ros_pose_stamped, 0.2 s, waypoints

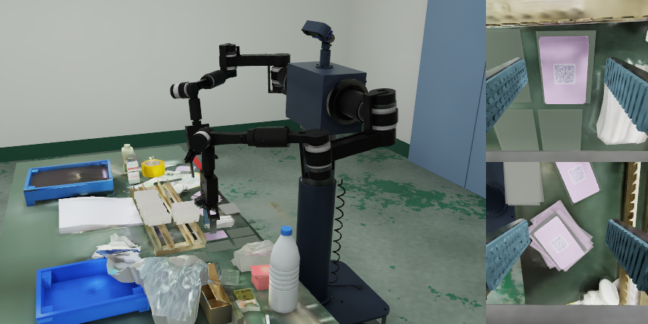R 464 -134 131, -2 22 -97, 100 0 -2, 70. L 518 151 40, 0 0 -100, -1 -100 0, 70. Camera 954 1670 866, -33 -88 -34, -94 35 0
right_pose: {position: {x: 0.4637, y: -0.1342, z: 0.1314}, orientation: {x: -0.704, y: -0.701, z: -0.073, w: 0.087}}
right_gripper: {position: 0.0700}
left_pose: {position: {x: 0.5182, y: 0.1506, z: 0.0396}, orientation: {x: 1.000, y: -0.005, z: -0.001, w: 0.001}}
left_gripper: {position: 0.0702}

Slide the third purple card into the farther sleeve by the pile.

right_pose: {position: {x: 0.4638, y: -0.1342, z: 0.1313}, orientation: {x: -0.702, y: -0.703, z: -0.075, w: 0.087}}
right_gripper: {position: 0.0720}
left_pose: {position: {x: 0.5075, y: 0.1590, z: 0.0813}, orientation: {x: 1.000, y: -0.007, z: 0.000, w: 0.000}}
left_gripper: {position: 0.0717}
